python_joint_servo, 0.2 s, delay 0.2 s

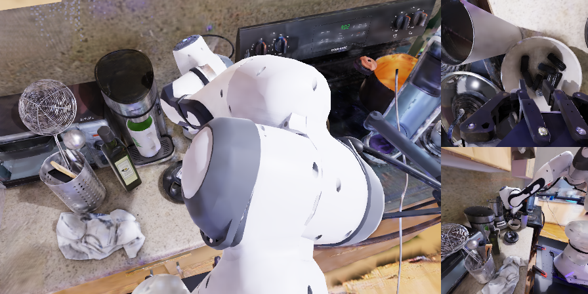R joints 100 -29 -115 -116 -51 110 35, 491 -267 139, -20 -31 -93, 38 85 -36, 31. Camera -12 -60 832, 57 -18 -80, -31 -95 0
arm.servo_j([1.746, -0.501, -2.003, -2.029, -0.893, 1.927, 0.606])
arm.gripper.move(0.031)

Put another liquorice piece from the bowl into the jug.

arm.servo_j([1.858, -0.594, -2.104, -1.959, -0.949, 1.856, 0.659])
